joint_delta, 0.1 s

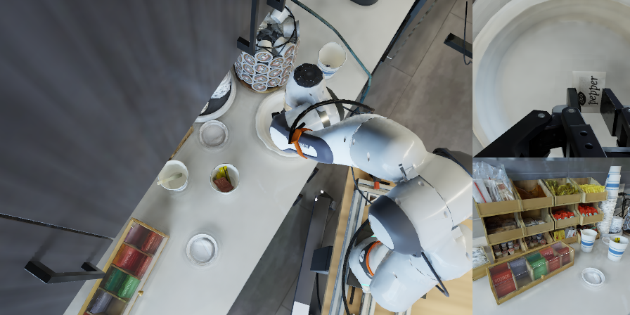R joints -22 7 -22 -140 6 145 17, 342 -335 62, -2 2 -100, 92 40 -1, 25. Camera 393 120 1389, 6 -22 -97, -96 -27 0

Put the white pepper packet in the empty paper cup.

R482432473539452414435475
